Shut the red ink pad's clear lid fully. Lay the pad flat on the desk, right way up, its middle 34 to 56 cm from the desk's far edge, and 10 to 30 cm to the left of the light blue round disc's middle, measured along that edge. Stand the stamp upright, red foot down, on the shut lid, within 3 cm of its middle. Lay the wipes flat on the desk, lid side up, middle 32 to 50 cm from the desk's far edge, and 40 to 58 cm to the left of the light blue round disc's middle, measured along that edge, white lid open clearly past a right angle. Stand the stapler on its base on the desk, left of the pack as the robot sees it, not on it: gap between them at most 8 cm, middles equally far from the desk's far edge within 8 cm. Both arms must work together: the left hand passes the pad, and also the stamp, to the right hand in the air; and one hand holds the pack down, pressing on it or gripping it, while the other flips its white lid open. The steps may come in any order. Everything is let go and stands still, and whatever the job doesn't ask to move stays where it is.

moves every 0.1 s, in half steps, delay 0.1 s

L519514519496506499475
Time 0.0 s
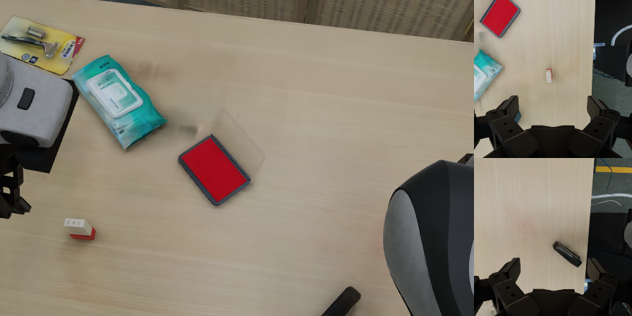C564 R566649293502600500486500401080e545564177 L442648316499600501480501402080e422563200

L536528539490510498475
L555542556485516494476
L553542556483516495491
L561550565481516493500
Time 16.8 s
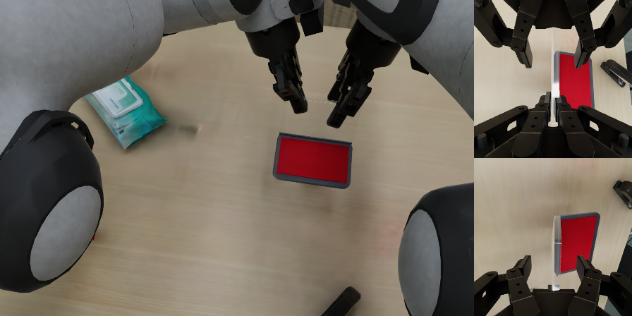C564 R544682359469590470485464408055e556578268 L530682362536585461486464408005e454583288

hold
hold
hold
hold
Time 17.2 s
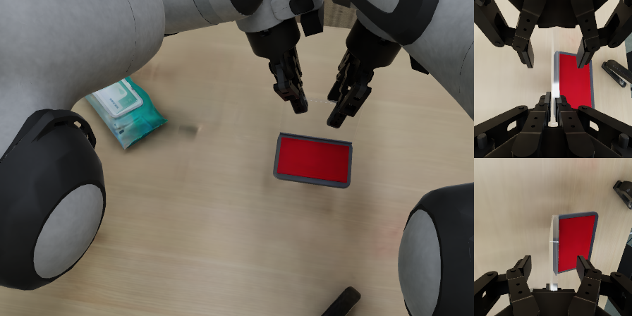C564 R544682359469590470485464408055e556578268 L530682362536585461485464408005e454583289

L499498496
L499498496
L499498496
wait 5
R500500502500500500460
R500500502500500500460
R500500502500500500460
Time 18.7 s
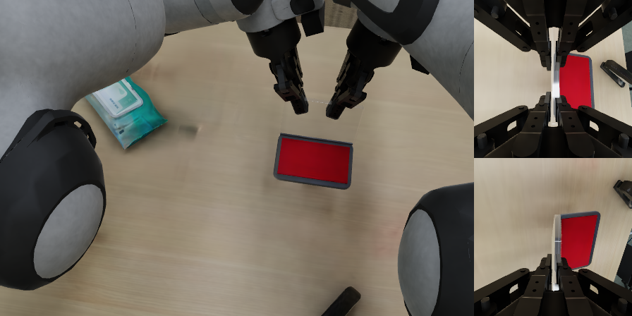C564 R544682359469590470485464408005e556578268 L530682362536585461485464408005e454583289

R500500500500500500495
R500500500500500500495
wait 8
L498500500502500500525
L498500500502500500525
L498500500502500500525
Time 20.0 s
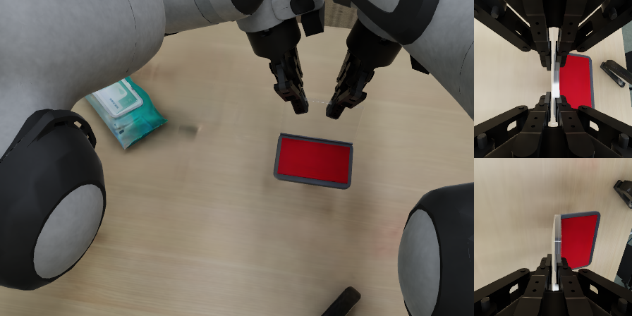C564 R544682359469590470485464408005e556578268 L530682362536585461485464408016e454583289

L498502500502500500514
hold
L498504498
L498504498
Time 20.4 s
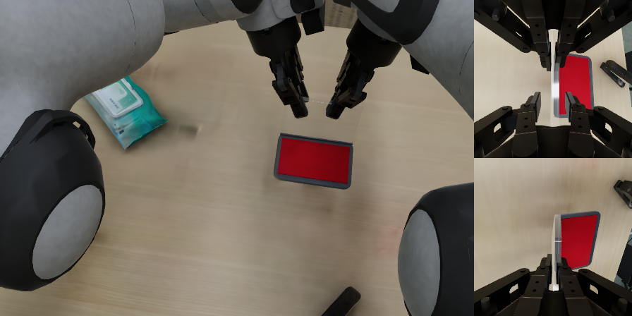C564 R544682359469590470485464408005e556578268 L530681362536585461485464408030e454583288

L498504498
L498504498
L498504498
hold
hold
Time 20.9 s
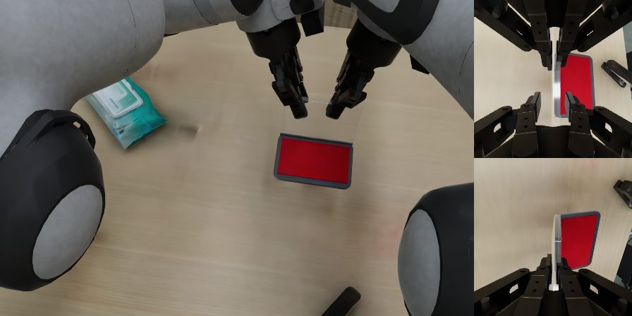C564 R544682359469590470485464408005e557578268 L530682362536585461486464408030e454583288

R529500493 L483474507500502500525
R557500489 L466450515500502500525
R582500483 L451430524500502500524
R572500483 L454440519498502500512
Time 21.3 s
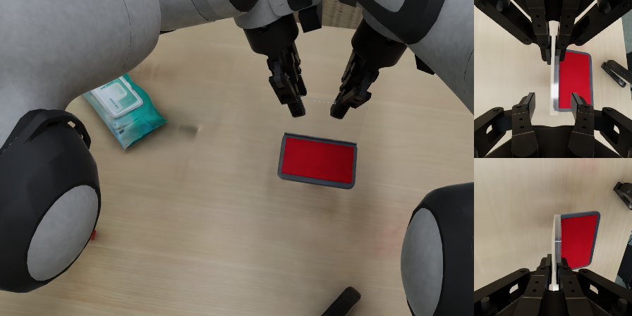C564 R549682359469590471483464408005e558578268 L528678364537585463486465407054e452581287

R576498478 L439462501502502502500
R575498472498494500495 L428486483505504503500
R582498469498494500495 L414504465505504503500
R566498471498494498495 L428508465505502503500
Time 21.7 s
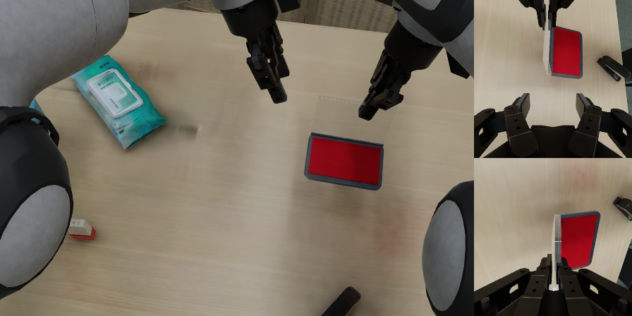C564 R560682358467590472482465408005e561578267 L519673364538585464486467407055e449577284

R570500471496494499495 L425510463507502503500
R574502468496492499495 L423510459509502503500
R582502467496492499495 L414512457510502502500
R571502473498492498495 L430508464509500503500
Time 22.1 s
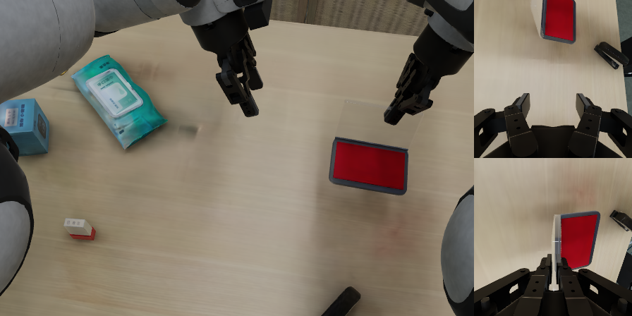C564 R570683356467590472482465408005e564578267 L508675359537587467486470406055e445571278

R559524477498494498495 L427506461509500503500
R548546480498494498495 L425506461509500503500
R544566481495492497495 L417508458508500501500
R536562484497492496495 L432506466508500501500
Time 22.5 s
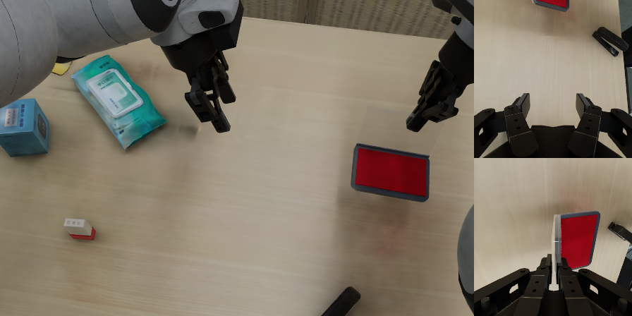C564 R577686354467590471482464408005e567580268 L497676353536588470487473404055e441566271

R526570488497494496495 L430506466508500501500
R517576491499494496495 L428506465508500501500
R513582492500494498495 L421508462510500500500
R511568490500494498495 L435504470508500501500
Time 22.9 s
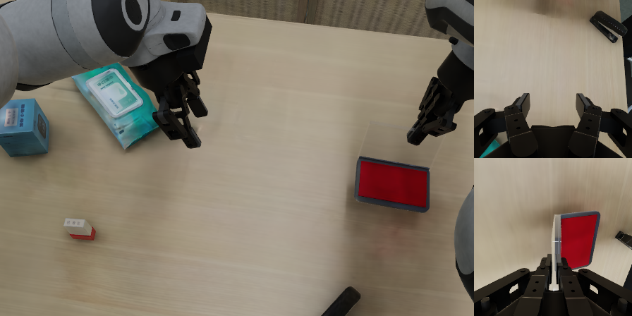C564 R580697354467590471482464409005e568584271 L486679348536590474488477404055e437562264

R508550489500494498495 L432504468508500501500
R507534491502494498495 L430504466508500501500
R505522493502494498495 L422506466510500500500
R505514493502494498495 L437502471508502501500
